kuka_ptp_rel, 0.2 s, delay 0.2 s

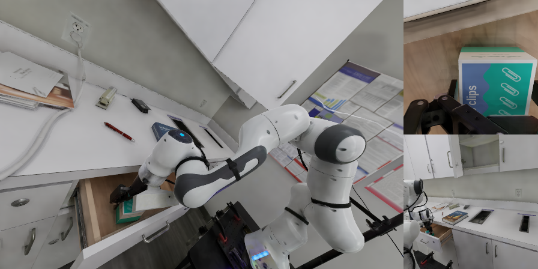R joints 37 42 6 -112 -12 153 66, 438 416 -127, 0 0 -100, 27 96 -1, 88. Camera 243 687 356, 46 -84 -29, -59 -53 60

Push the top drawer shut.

PTP_REL {A1 -0.85, A2 -4.63, A3 1.09, A4 -1.89, A5 0.55, A6 -2.79, A7 -0.33}
GRIP(86.4)
